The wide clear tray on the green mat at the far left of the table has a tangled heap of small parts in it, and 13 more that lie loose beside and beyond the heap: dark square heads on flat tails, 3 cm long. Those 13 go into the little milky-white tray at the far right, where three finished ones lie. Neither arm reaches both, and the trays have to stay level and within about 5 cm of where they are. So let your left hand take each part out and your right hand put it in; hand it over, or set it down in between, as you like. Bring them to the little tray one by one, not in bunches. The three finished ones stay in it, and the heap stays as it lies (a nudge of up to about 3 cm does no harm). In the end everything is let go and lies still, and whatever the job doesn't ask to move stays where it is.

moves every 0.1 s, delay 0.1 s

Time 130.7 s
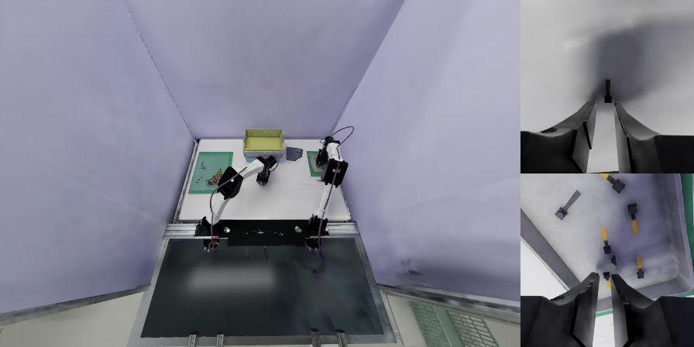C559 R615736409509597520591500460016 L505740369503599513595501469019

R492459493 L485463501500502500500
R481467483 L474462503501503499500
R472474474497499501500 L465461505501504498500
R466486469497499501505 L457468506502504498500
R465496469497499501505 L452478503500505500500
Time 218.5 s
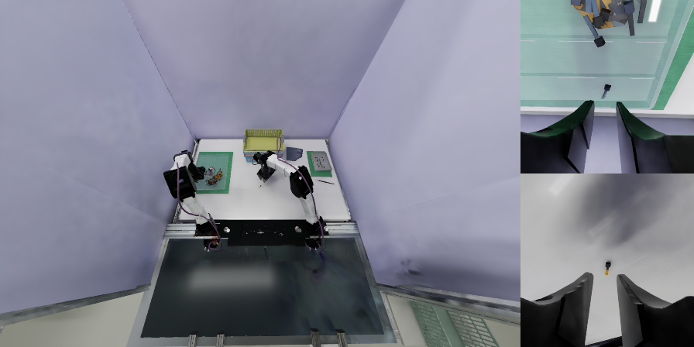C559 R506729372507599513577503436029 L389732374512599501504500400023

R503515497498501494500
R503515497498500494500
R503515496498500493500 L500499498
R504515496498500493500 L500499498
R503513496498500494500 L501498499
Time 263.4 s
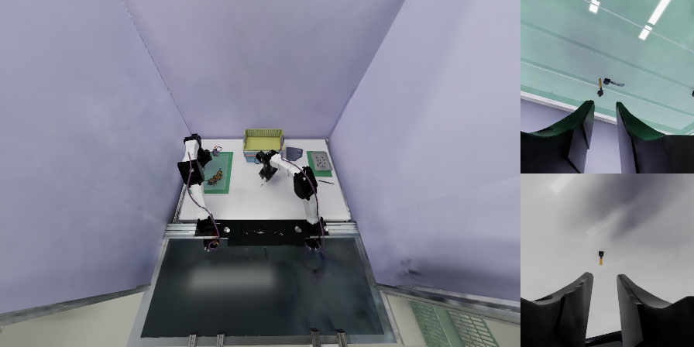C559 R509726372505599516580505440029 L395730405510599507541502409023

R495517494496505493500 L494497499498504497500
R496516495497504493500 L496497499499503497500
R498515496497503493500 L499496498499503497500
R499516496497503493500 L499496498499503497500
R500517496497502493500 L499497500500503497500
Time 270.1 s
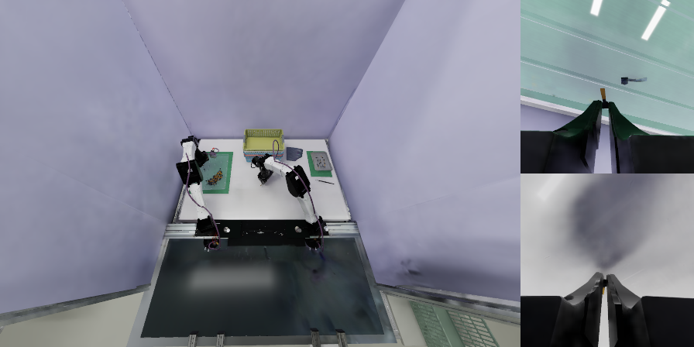C559 R507737371513599510577496436006 L389734406512599507538502407006

R498494501 L500500497
R499496501
R499498501
hold
R500502500
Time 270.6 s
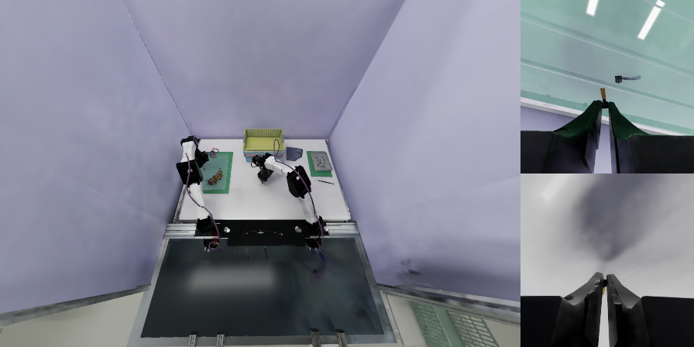C559 R507735371512599512577498436006 L390734405513599505538499407006

R500502500
R500502500
R500502500
R500502500
R500502500
R500502500
R500502500
R506495500 L506494497
R513489501500499499500 L511488494500499500500
R526485501501497499500 L522485488500498500500
R538482500501496498500 L531479484501496500500
R547484500502494497500 L539473484503495501500
R548487502502493497500 L541470488506494502500
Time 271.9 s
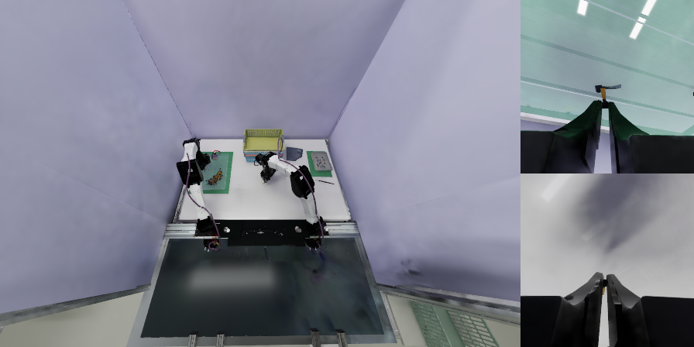C559 R513731372512598513577499436006 L395735399514599500539494408006

R546494503502492497500 L540476488506493502500
R545498504502491497500 L538482487505493501500
R544499505502491497500 L538487487504492501500
R543499507503490498500 L538488487504492501500
R543498509503490498500 L539488487504492501500
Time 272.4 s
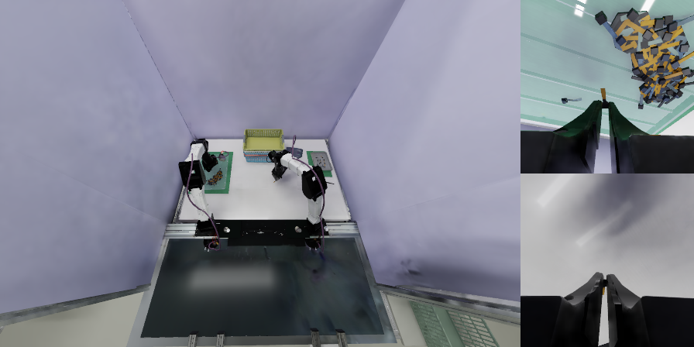C559 R532727373514598515580498440006 L410731392513599501543495410006

R543499510503490498500 L540487487505492501500
R543499511503490498500 L540487487505492501500
R543500511503490498500 L539488487505491501500
R542501511503490497500 L539490487504491501500
R541501512503490498500 L538491487504491502500
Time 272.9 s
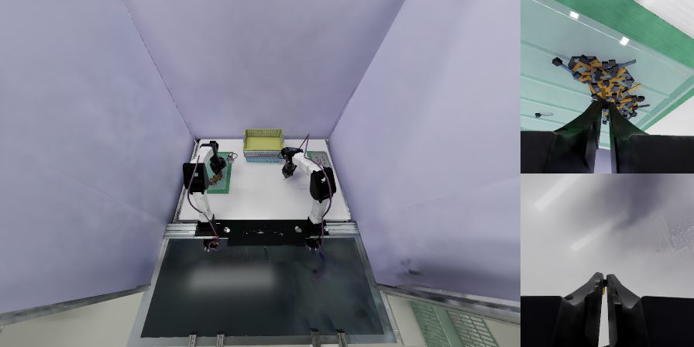C559 R550725377514597519583499445006 L426729386513599502548496412006

R541501514503490498500 L538492487504491502500
R540501515503489498500 L538492487504491502500
R539501516503489498500 L538491488504491502500
R537501517503489499500 L538491488504491502500
R536501518503489500500 L538492489504491502500
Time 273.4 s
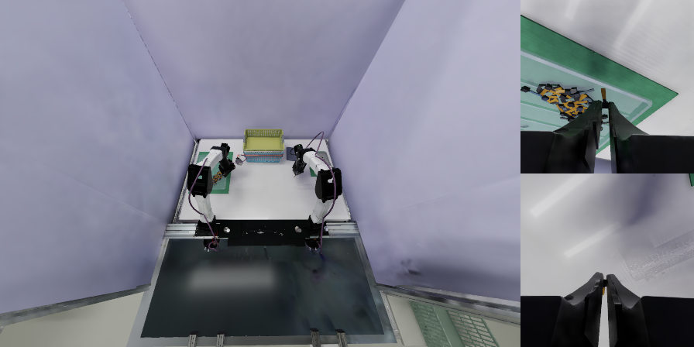C559 R568724383516596523586498449006 L442729380512599503553496415006

R534501521503489500500 L538493488504491502500
R533500524503489501500 L538493490504490501500
R532499529504489501500 L538492490504490501500
R531502532504489501500 L538492491504490501500
R531508531502489501500 L538492493504490501500
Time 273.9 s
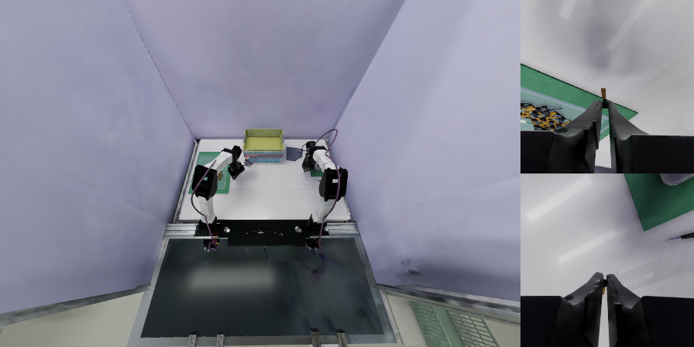C559 R584721389516595528589498455006 L458729375511599503558496418006

R531510531501489501500 L539492495505490501500
R531509532502489501500 L541492498505491501500
R531508532503489501500 L542493501505491501500
R531509531503489501500 L543496501504491501500
R530509533503489501500 L541500499503490502500
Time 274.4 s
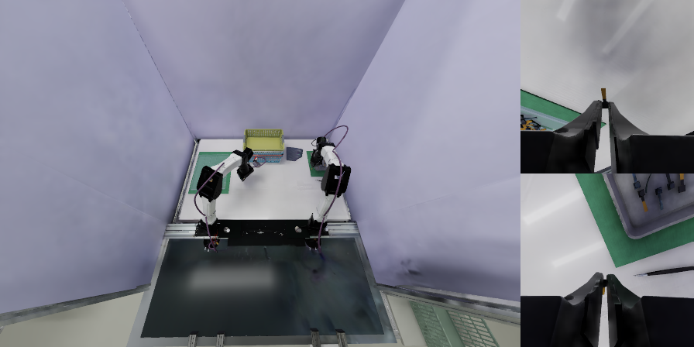C559 R599721398515594532592498461006 L474727371511599506562498422006

R531511534502489501500 L540501497502490502500
R530512534502489501500 L539501497502490502500
R529513531501489502500 L539500497502491502500
R526514528500489502500 L535501498502491502500
R524515526500490503500 L531501498501492502500
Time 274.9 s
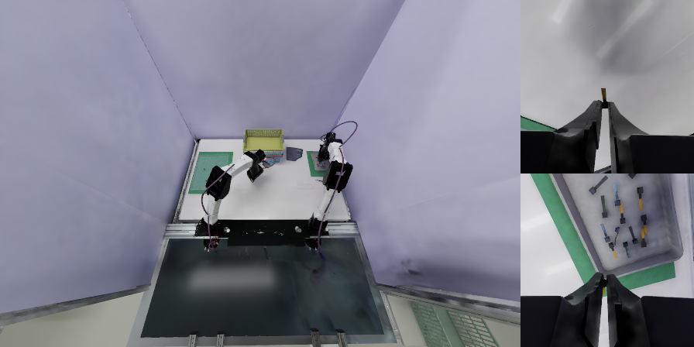C559 R614720410515591538594498467006 L490729370512599508567498426006

R519516523500491503500 L525502499501492503500
R515518519499491503500 L521502500501493503500
R510519516498492503500 L517503499502494503500
R507519514499492503500 L515503499502495503500
R505520511499493504500 L512503499502496502500
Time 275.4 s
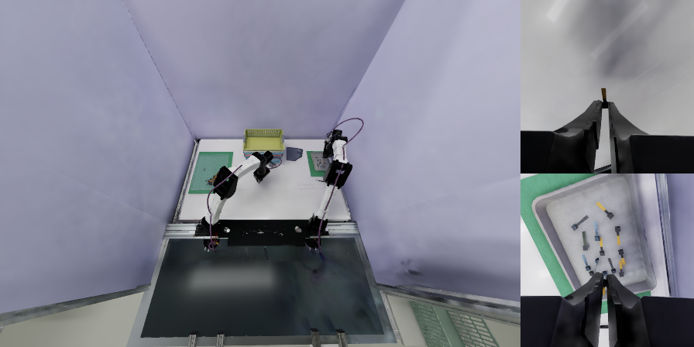C559 R624721418514590541596497473006 L500730369511599508571498430006

R503520509498494504500 L511503501502496502500
R503519510499495504500 L508504502502497502500
R502520509499495503500 L508504502503497502500
R499522506499495504500 L507504502503498502500
R499522507499496504500 L507505502503498502500
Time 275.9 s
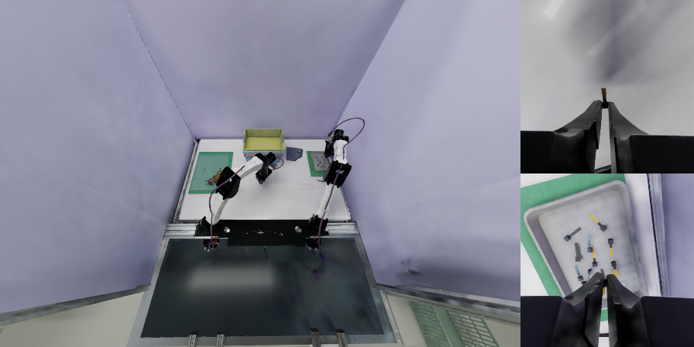C559 R627723421513590541597497475006 L503732368510599507573498432006

R499522508500496503500 L506506503503498501500
R499523508500496503500 L506507504503498501500
R497521506500496503500 L505504505504498500500
R497520506500497503500 L505503505504498500500
R497520506500497503500 L504502504504499501500
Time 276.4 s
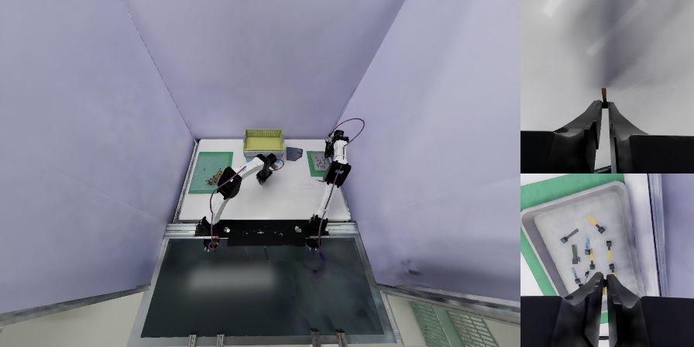C559 R628724421512590541597497477006 L504734368509599506574498432006

R496520506500497503500 L503502503504499501500
R496520506500497503500 L503502503503499501500
R496520506500497503500 L503502503503499501500
R497519504499497503500 L502502503503499501500
R497516503499498503500 L502502502
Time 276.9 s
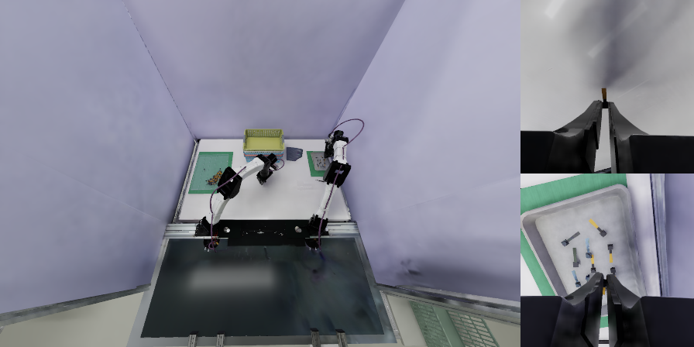C559 R628726422511590541597498478006 L505734368509599508574499433006

R498508501 L501502502
hold
R500495501
R501495500
R501495500
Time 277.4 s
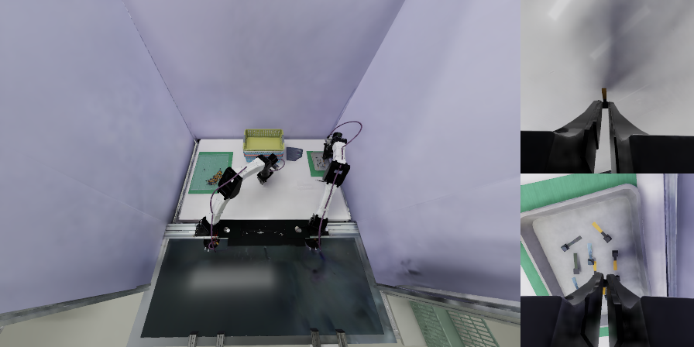C559 R627731423508591541598501479006 L505735369508599510574501433006

R501495500
R500495500
R500495500
R500496500
R500496500
R500496500
R503503502 L499505499
R505509503 L499509499
R505512503 L499512499
R504515503 L499513500
R503517503 L501511501
R501519501 L501510501
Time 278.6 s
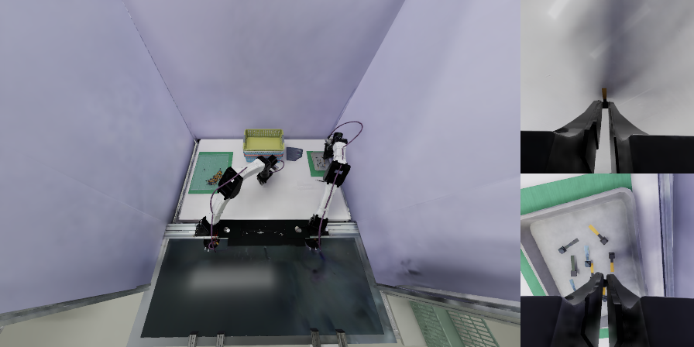C559 R628731423508591542598501479006 L505738368508599510574501433006

R500517501 L501508501
R500516501 L500506500
R500514501499500500511 L500504500500500500514
R500513500499500500511 L500503500500500500513
R500513499499500500509 L500503499500500500510
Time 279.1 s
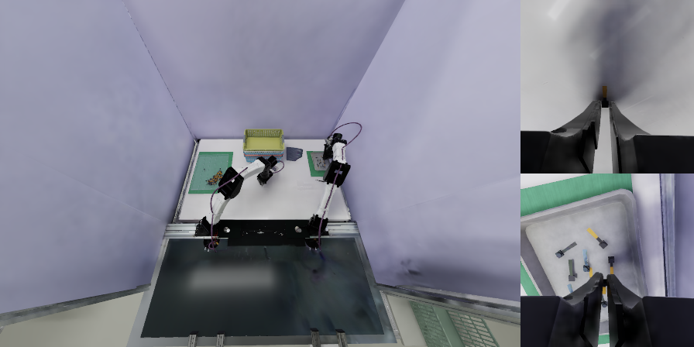C559 R628733424509590542598501479011 L505740369508599510574501433013

R500513499 L500502499
R500511499 L499502499
R500506501
R500494501 L500492500
R500483500 L500483500
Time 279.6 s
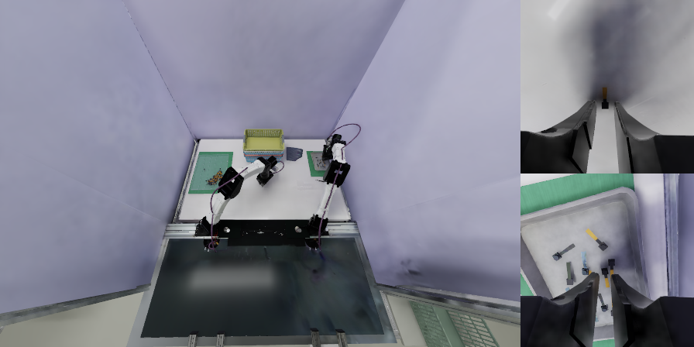C559 R628735423508591542598501479016 L505740369508599510574501433019

R495471495 L494473500500498500500
R490461491500501500500 L487462500500496500500
R478471479496503501500 L476461502500492499500
R467471471495504501500 L468459502502490498500
R459470468496505500500 L460461505503487497500
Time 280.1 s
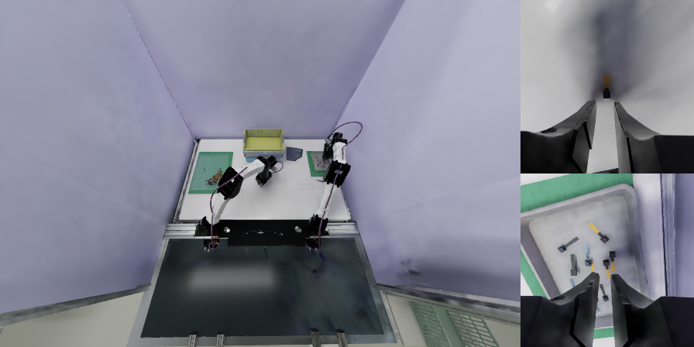C559 R627731421508592539598501478016 L502738367505600508576501435019

R457469471499506499500 L455467503503487498500
R461474476502507499506 L457475504503487498500
R464480478503508499506 L459481505503487498500
R466484478502509499506 L460483507503487498500
R465485479502509498500 L460482510504487497500
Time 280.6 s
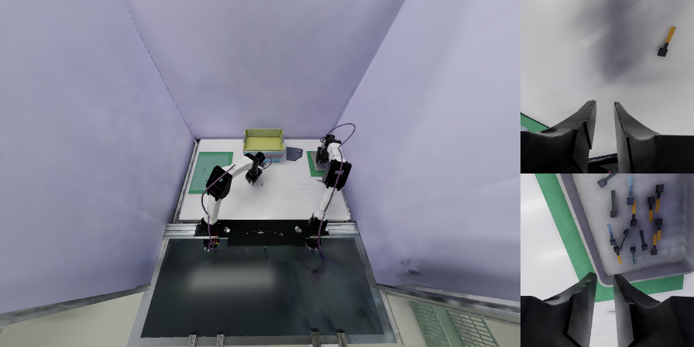C559 R610727408507594532597501475021 L485732367504600507585501448019

R464485480502509498500 L461482511505488497500
R463485480502508499500 L460482511505488497500
R463486479502509499500 L461483511505488498500
R464487479502509499500 L461485512505488498500
R463489478501509499505 L461486512505489498500
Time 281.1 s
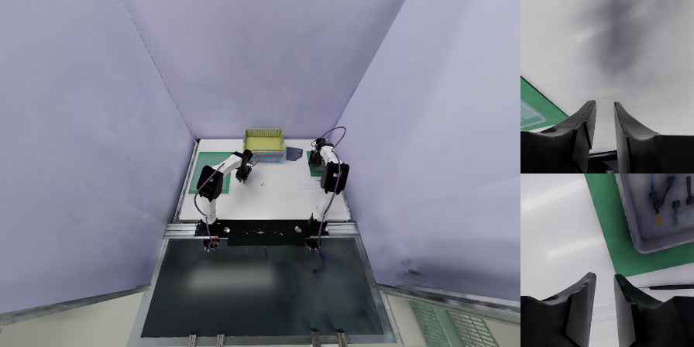C559 R595727398509595529595500469023 L469731370503600508593500463019

R462489478501509499505 L460486512504489499500
R462490478501510499506 L460486513504489499500
R462491477501510499500 L460486514504489499500
R462491478500510500500 L459487514504490499500
R463492478500510500500 L459486514504490499500
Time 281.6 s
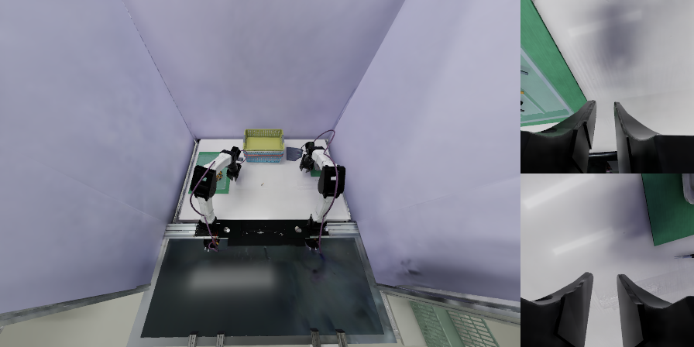C559 R580727390510596526593500464029 L454731374502600509598500479019

R462493478499510500500 L460486515505491500500
R462494475498510499500 L461486516504491500500
R461494475498510499500 L462486518504491500500
R462494475497510499500 L461486521505491500500
R463495475497511499500 L461487523504491500500
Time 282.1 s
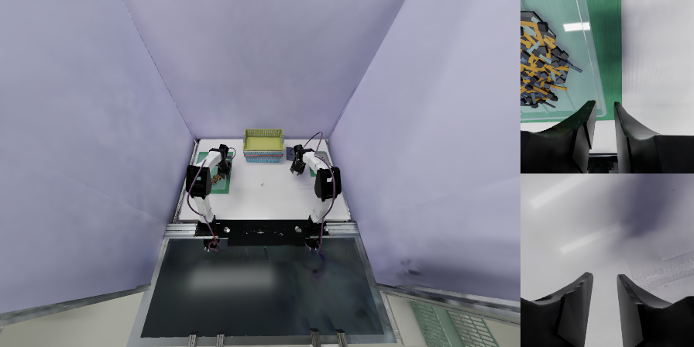C559 R563727384510596525591501458029 L439730379500599510600500495019

R464495476497511499500 L461491522502491500500
R463495477497511498500 L461493522501491500500
R463496478496511498500 L461493520500490500500
R462496481496510498500 L461491519500490501500
R461497485497510498500 L462491518500490501500
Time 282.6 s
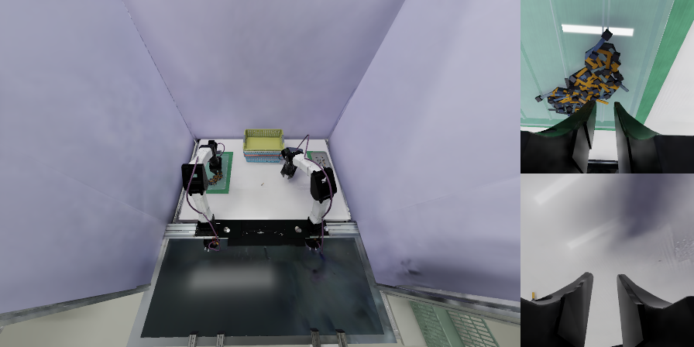C559 R546727377510597522588502452029 L424729387499599513600500510019

R461500487496510498500 L462491518500490501500
R462502486495511497500 L462491517500490500500
R462502487495511497500 L462491518499489500500
R462501487495510497500 L463491517499489500500
R464501488495510497500 L468492515499490500500
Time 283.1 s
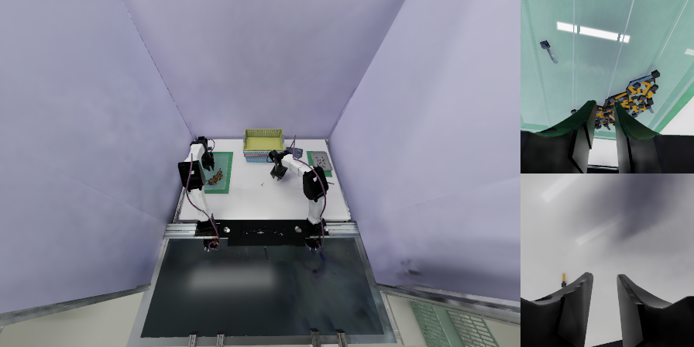C559 R528727374509598519584503446029 L410729396497599514597500523019

R465501488495509497500 L472493511498490500500
R471502489495509497500 L476493508498491500500
R475502489495508497500 L479493507499492500500
R481503489495507497500 L482494504499493500500
R485504490495506497500 L483494503499494500500
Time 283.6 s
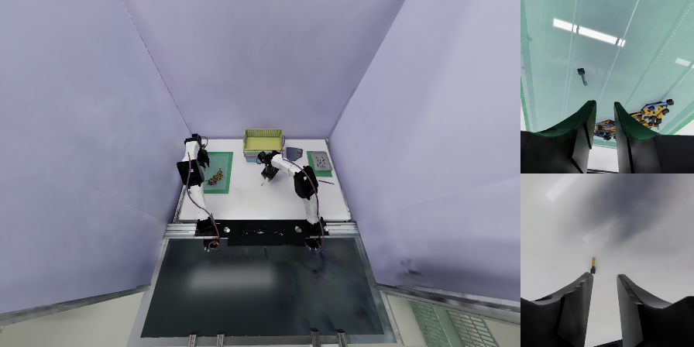C559 R513728374509598517581503441029 L401730403496599513594500533019

R488504490495505497500 L485495503499495501500
R490505490495504497500 L486495503499496501500
R492505490496504497500 L488496501499496501500
R494505490496503497500 L489496501499496500500
R495506491496503497500 L489497500500496500500
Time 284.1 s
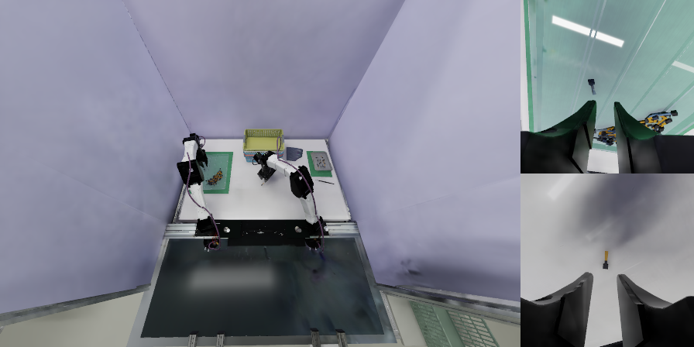C559 R508730373509598515578502438029 L397731405495599512593500537019

R496506492497502497500 L490497500500496501500
R497508492497502497500 L491498500500497501500
R498509492497502497500 L492500501
R499508493497502497500 L493499501
R500507493497501497500 L493497501
